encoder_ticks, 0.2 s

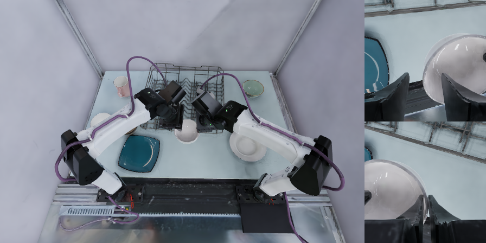R joints 49 86 76 -48 11 38, 242 -41 188, 48 26 -84, 19 -96 -19, 5. L joints -45 92 86 -63 -5 -36, 239 60 198, 33 -21 -92, -16 -97 16, 42. Camera -119 12 855, 51 2 -86, 1 -100 -2
2610,3027,2907,1498,2175,2485,5,1539,3091,3032,1335,1988,1641,42

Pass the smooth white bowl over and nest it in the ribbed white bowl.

2610,3027,2907,1498,2175,2485,0,1539,3091,3032,1335,1988,1641,0
